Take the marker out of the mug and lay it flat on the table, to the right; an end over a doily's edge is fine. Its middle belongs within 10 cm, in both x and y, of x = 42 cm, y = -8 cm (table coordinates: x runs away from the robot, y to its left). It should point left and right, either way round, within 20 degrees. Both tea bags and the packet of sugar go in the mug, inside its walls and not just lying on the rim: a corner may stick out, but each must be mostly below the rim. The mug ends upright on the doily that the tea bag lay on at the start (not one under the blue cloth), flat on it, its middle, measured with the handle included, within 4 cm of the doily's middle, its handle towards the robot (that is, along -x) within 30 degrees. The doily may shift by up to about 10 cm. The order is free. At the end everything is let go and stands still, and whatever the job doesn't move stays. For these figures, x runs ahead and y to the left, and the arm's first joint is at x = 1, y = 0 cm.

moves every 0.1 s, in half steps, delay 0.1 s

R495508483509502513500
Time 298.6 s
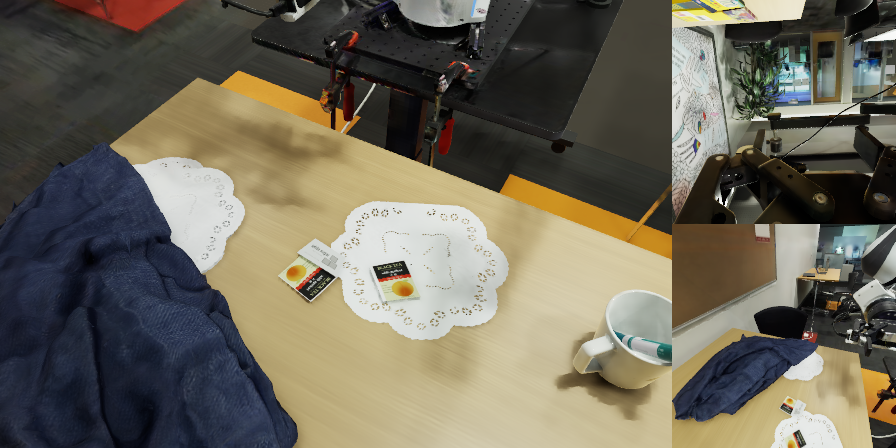C550 R534561391583508444556495583088e535464479

R487516466519504525500
R484520450525504534500
R483512442530504539500
R482508440530504541500
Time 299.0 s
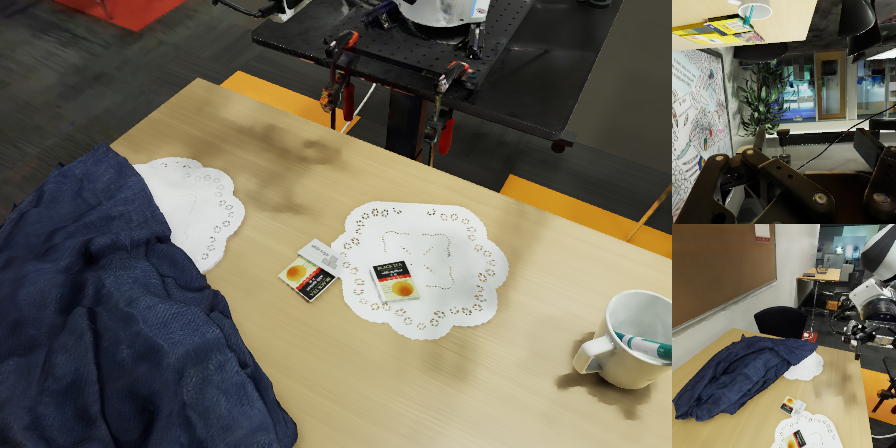C550 R532566387580521444558494581088e538463479

R483508442533504543500
R482510447533504543500
R480514447533504543500
R478516447532504541500
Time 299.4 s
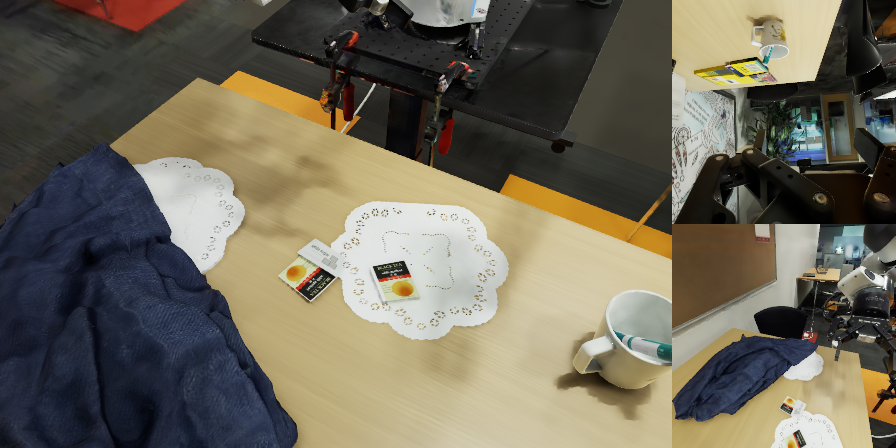C550 R529569378572546447562495579088e544462481

R478518447532504541500
R475518446532506541500
R475518444532506541500
R474518440532506541500
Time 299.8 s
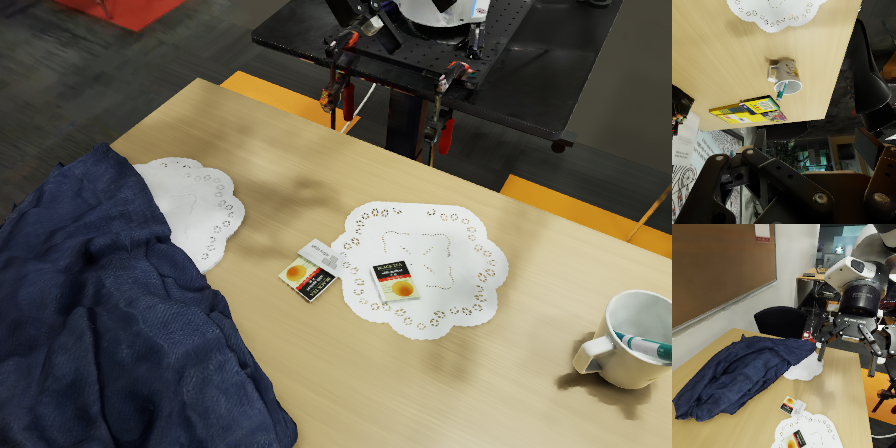C550 R526572371558568455564495576088e547462481

R474520438530506541500
R474522438530506537500
R475522442524506532500
R478520447521506526500
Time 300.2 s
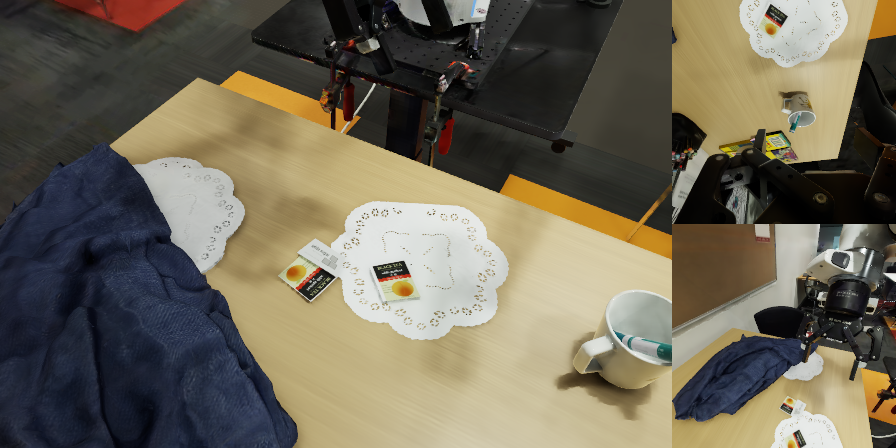C550 R524575364541585466567498575088e547463478

R480514461513506516500
R483512467513504514500
R484510470511504512500
R486508470511504514500
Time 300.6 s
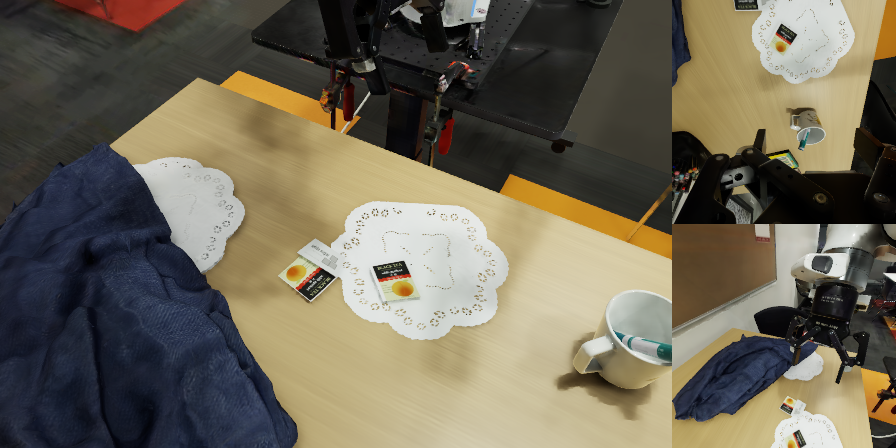C550 R521577359532591472568499573088e545463473

R490508467511504512500
R490508469511504512500
R490508467509504513500
R491506473506504511500
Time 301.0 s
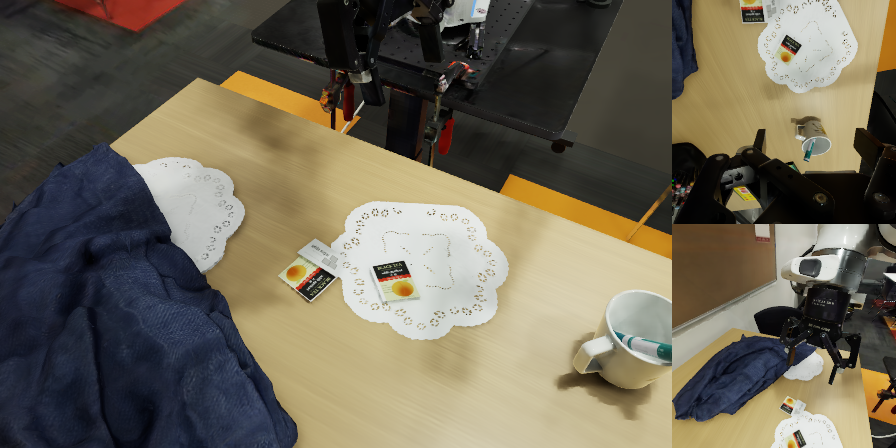C550 R520579357526594477569499573088e544464471

R494502479505504507500
R495500483
R495498487
R496498489
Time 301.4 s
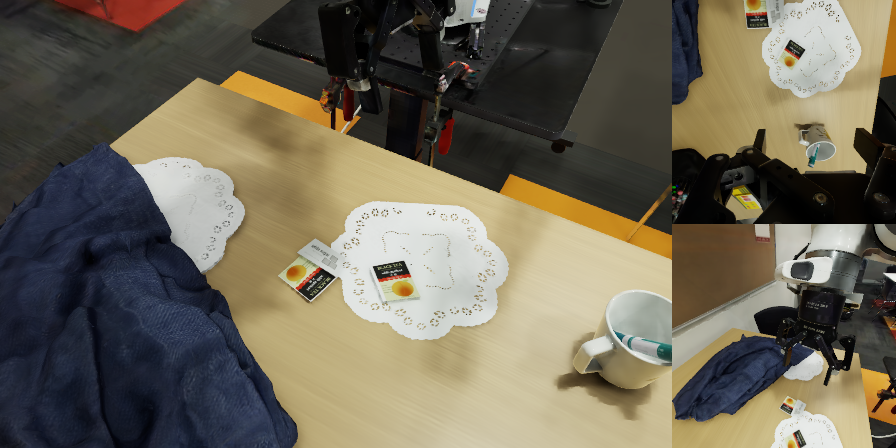C550 R520579355523595479569500572088e543465469

R496500489
R498500490
R499500494
hold
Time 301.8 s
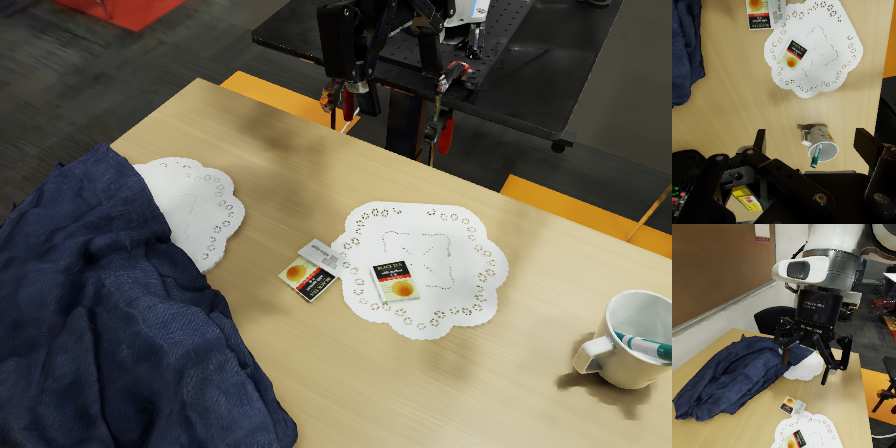C550 R519579354522595479570500572088e542465468

hold
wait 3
R504502497500498498500e497502496
R517512484501496496500e488508482
R538528462504492489500e474518458
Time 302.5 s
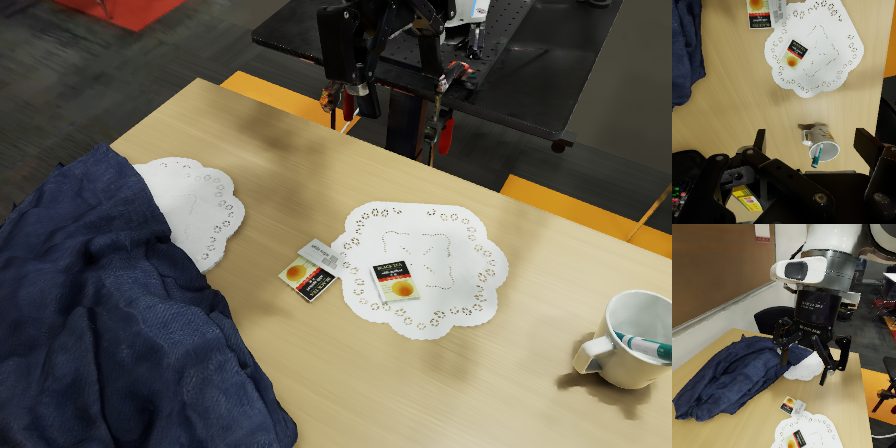C550 R519579354522595479570500572088e542466467

R564546439504488481500e456532429
R588564418507484472500e440550402
R609578402509482464500e426570380
R629588388510482455500e419594365
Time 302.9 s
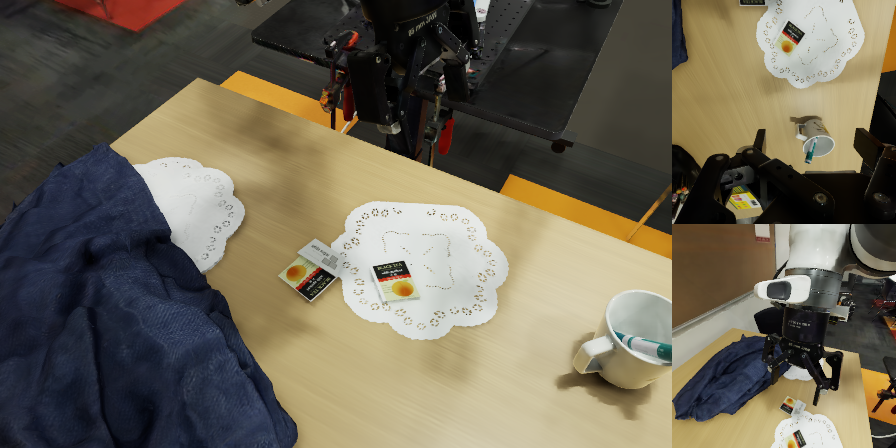C550 R528585347529594483565494576088e537469459

R644594381510484447500e414616358
R654594379509486441500e415638355
R656592380508488437500e421658363
R653584387508492433500e429672373
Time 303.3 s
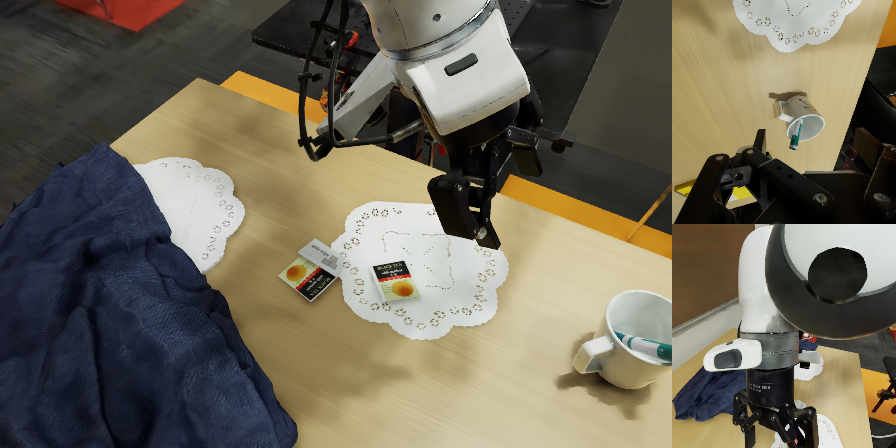C550 R549600333549587492555476580088e527483441

R644576393508496433500e440682387
R628564402506500434500e453684405
R609554412506504438500e465678423
R591542421505506442500e476664441
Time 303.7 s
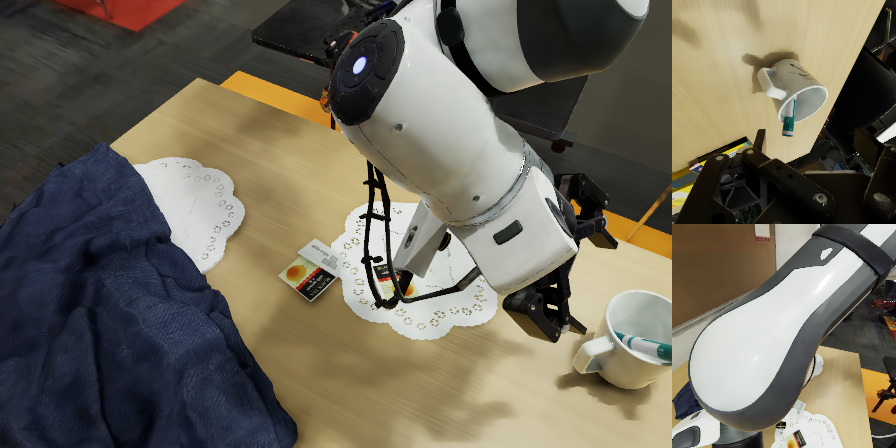C550 R570615321571570498543458580088e519506425

R572530431502508449500e485644456
R554516441500508457500e492616471
R536498452498506468500e497582482
R521482463497504476500e500548490
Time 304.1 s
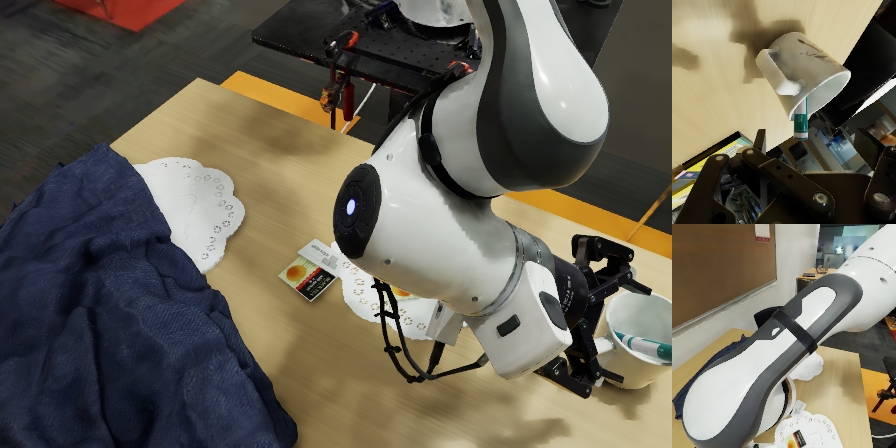C550 R580624315584555498536447577088e517526419

R513470471497502484500
R508464478496502489500
R509462482496502491500
R510464486496500491500
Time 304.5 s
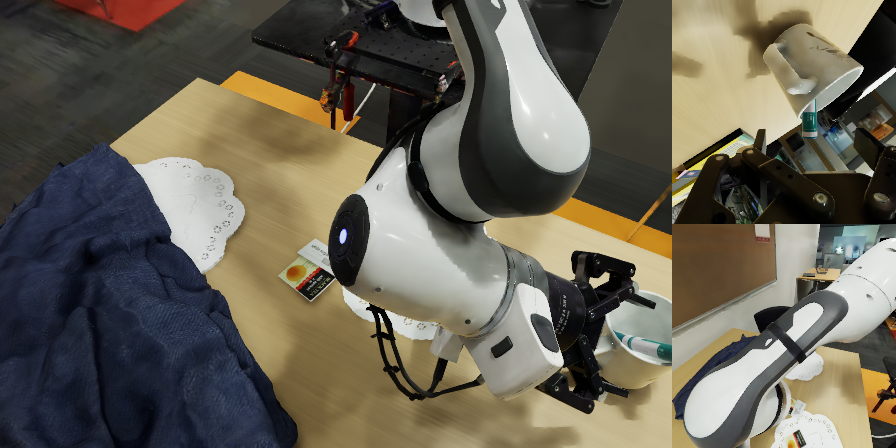C550 R581625313586551497535445576088e516531418

R510468488496500491500
R506474491497500493500
R505484495
R502492500
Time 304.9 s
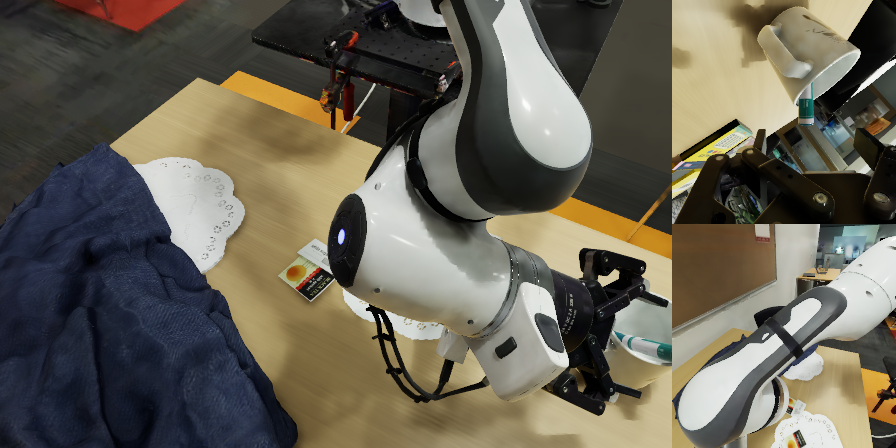C550 R582622311588548497533444576088e517531418

hold
hold
hold
hold
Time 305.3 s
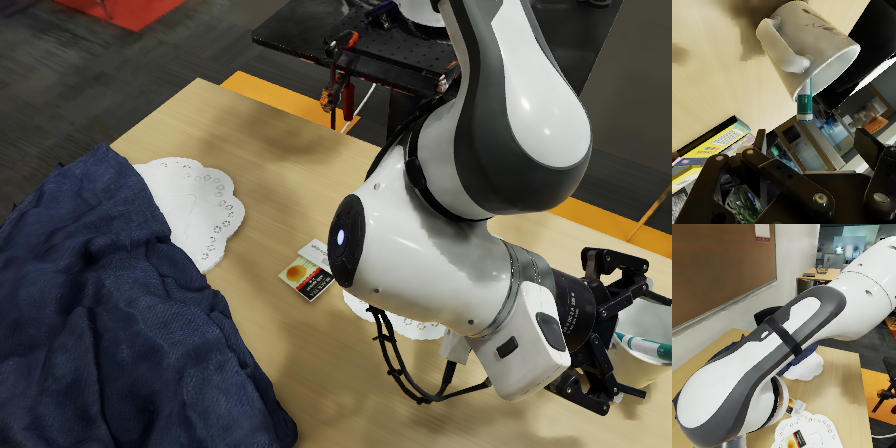C550 R582621311588547496532445577088e517531417

R513512504500504502460
R525520505500506502460
R534526506500508502460
R531526504498508502467
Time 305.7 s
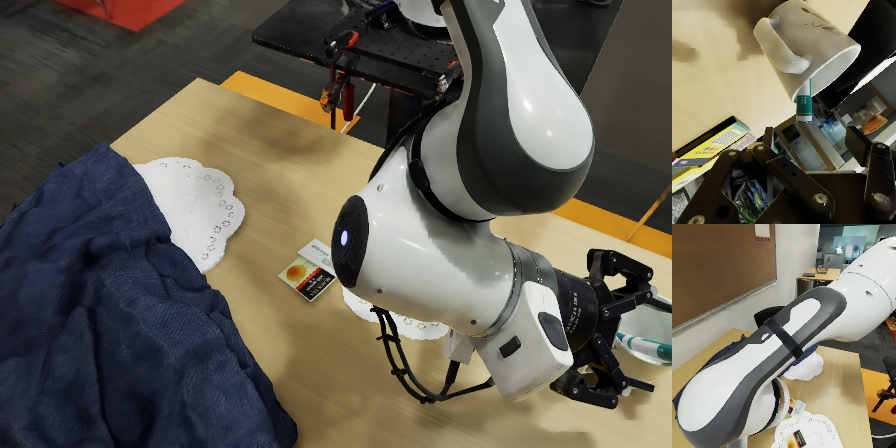C550 R584622311589546496533444576069e517531417

R529522501498506502477
R524518497498506502487
R520516496498506502500
R519516494
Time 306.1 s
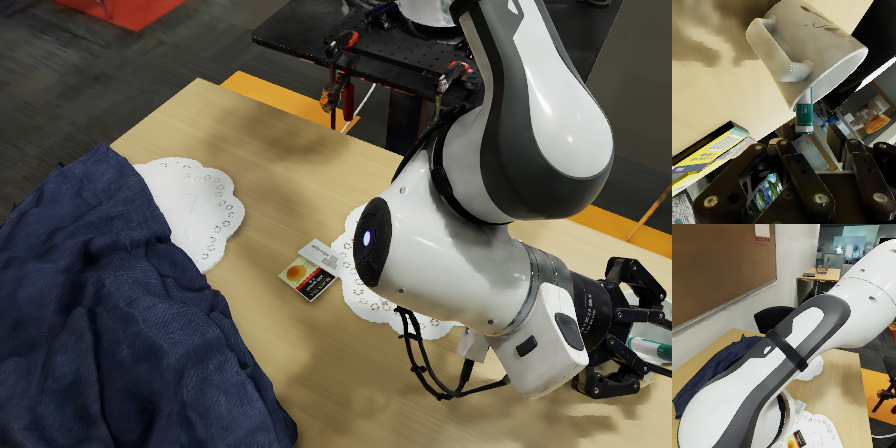C550 R588624312588546495534444576041e518531417

R519516494
R521518494
R519516494
R513514493
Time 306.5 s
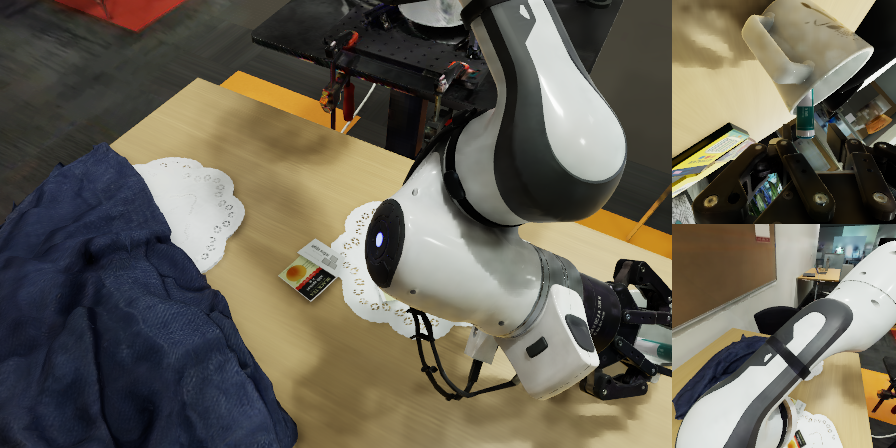C550 R590625312588547495534445576041e519532416

R509510492
R505508493
R503508493
R503508493
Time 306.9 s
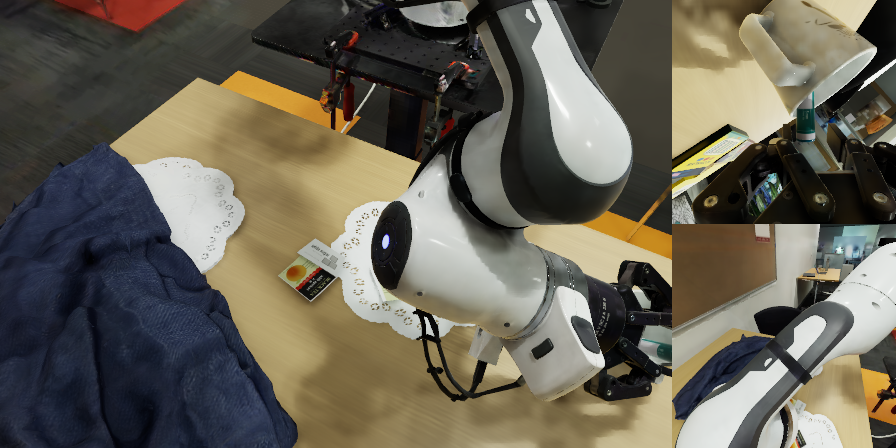C550 R591626312588547494534445576041e519532416

R503506495
R502504498
hold
hold
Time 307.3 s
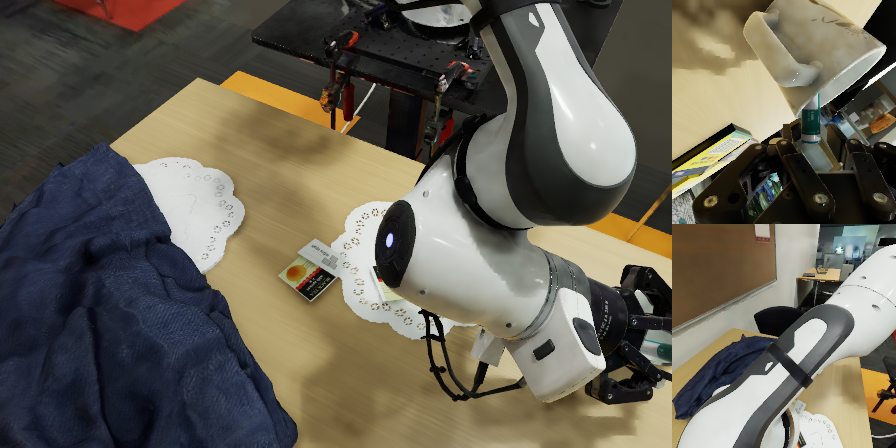C550 R592627311588547493536445576041e519532416

hold
hold
hold
hold
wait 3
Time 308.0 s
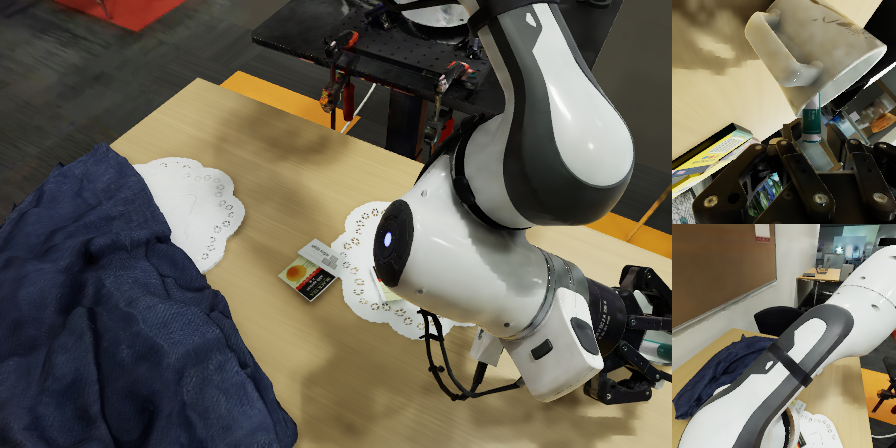C550 R592627311588547492536445576041e519532416

hold
R500500502500498500460
R500500502500498500460
R500500502500498500462
R500500502500498502472
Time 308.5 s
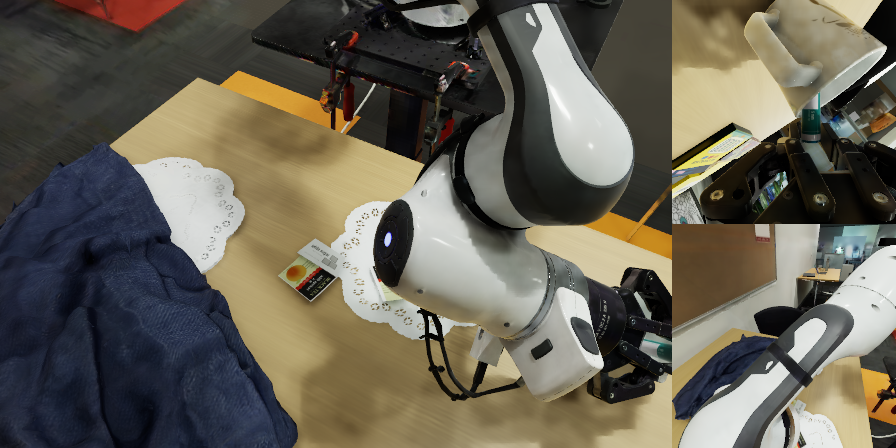C550 R592627311588547492536445576023e519532416

R500500502500498502481
R500500502500500502481
R500500502500500502481
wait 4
R500472500
R500444500
R499398494
